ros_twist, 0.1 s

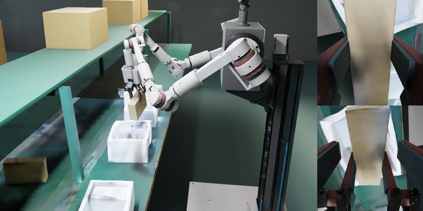R 559 -54 315, 3 7 -100, -98 20 -1, 63. L 567 -22 279, -6 -30 -95, 98 -21 0, 39. Base. Camera 203 1670 872, 13 -93 -34, -99 -14 0

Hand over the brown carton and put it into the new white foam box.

right_twist: {linear: {x: 0.000, y: 0.005, z: -0.018}, angular: {x: 0.00, y: 0.00, z: 0.00}}
right_gripper: {position: 0.062}
left_twist: {linear: {x: 0.000, y: 0.000, z: 0.000}, angular: {x: 0.00, y: 0.00, z: 0.00}}
left_gripper: {position: 0.000}
cmd_vel: {linear: {x: 0.000, y: 0.000}, angular: {z: 0.00}}
